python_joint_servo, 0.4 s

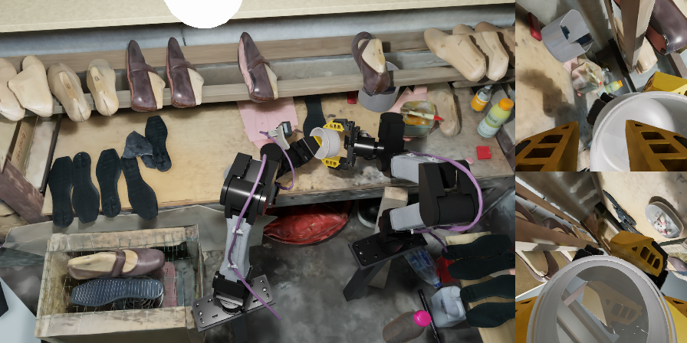R joints -14 71 20 25 -66 107, 291 -150 169, 58 79 -17, -61 28 -74, 81. L joints -37 116 42 74 35 -66, 314 -130 149, 30 -95 0, -39 -13 91, 32. Camera -264 261 1104, 49 -18 -86, -35 -94 0
right.servo_j([-0.253, 1.236, 0.348, 0.434, -1.152, 1.868])
right.gripper.move(0.081)
left.servo_j([-0.653, 2.027, 0.728, 1.291, 0.606, -1.143])
left.gripper.move(0.032)

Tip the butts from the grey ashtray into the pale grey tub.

right.servo_j([-0.253, 1.236, 0.343, 0.437, -1.121, 1.874])
right.gripper.move(0.077)
left.servo_j([-0.653, 2.028, 0.729, 1.255, 0.606, -1.149])
